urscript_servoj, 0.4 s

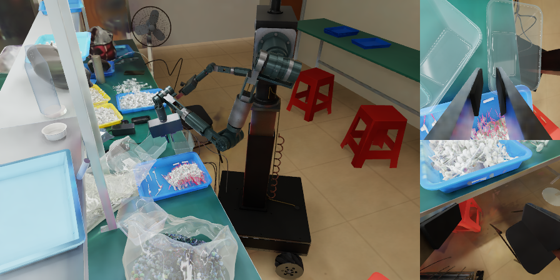R joints -100 78 100 -101 20 46 -9, 596 -418 52, 74 -1 -68, -1 -100 0, 80. L joints -105 -91 120 -96 -27 99 31, 503 193 103, -4 -36 -93, -92 -35 18, 16. Torso joints 140. Base. Camera 134 1404 954, 11 -82 -56, -99 -14 0
servoj([-1.7536, 1.3626, 1.7450, -1.7651, 0.3520, 0.7956, -0.1614]) # right
rq_move(0) # right
servoj([-1.8405, -1.5799, 2.0922, -1.6688, -0.4712, 1.7349, 0.5371]) # left
rq_move(203) # left
set_torso([0.140])
set_base([0.000, 0.000, 0.0000])

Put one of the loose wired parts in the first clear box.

servoj([-1.9410, -1.3703, 2.2036, -1.4918, -0.3750, 1.6876, 0.4729]) # left
rq_move(201) # left
set_base([0.000, 0.000, -0.0003])
